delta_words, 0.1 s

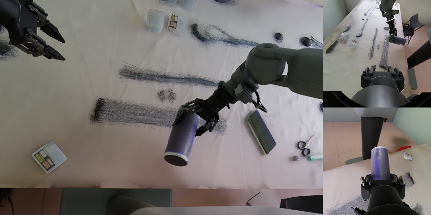R 301 707 141, -42 78 -47, -88 -22 43, 74. L -57 525 267, 59 81 0, 12 -9 -99, 45. Camera 850, 30 92 27, 95 -31 0

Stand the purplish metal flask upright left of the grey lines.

R left 32 up 8 away 11 tipaway 4 ccw 8 tipleft 4 close 41 L right 0 tipaway 0 close 1
